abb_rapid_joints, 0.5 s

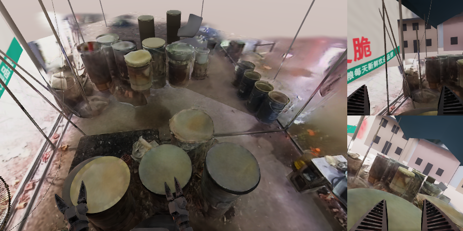R joints -114 -12 -13 -144 -34 6 -5, 372 -74 127, 96 27 -5, 26 -85 46, 61. L joints 129 -7 -17 -162 -13 -4 22, 298 476 232, 83 55 -2, 55 -83 -7, 119. Camera -53 -67 1160, 70 -3 -71, -2 -100 2
T_ROB_R: MoveAbsJ [-113.7,-11.8,-13.3,-144.1,-34.1,5.6,-4.6], vmax, fine, tool0;
T_ROB_R: g_MoveTo 60.6;
T_ROB_L: MoveAbsJ [129.1,-7.0,-17.4,-161.7,-12.6,-4.1,22.0], vmax, fine, tool0;
T_ROB_L: g_MoveTo 119.3;

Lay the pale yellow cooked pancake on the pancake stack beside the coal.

T_ROB_R: MoveAbsJ [-107.1,-14.0,-17.1,-137.2,-43.7,9.0,-7.2], vmax, fine, tool0;
T_ROB_R: g_MoveTo 44.1;
T_ROB_L: MoveAbsJ [130.7,-6.9,-20.1,-161.4,-14.4,-11.2,31.2], vmax, fine, tool0;
T_ROB_L: g_MoveTo 118.5;
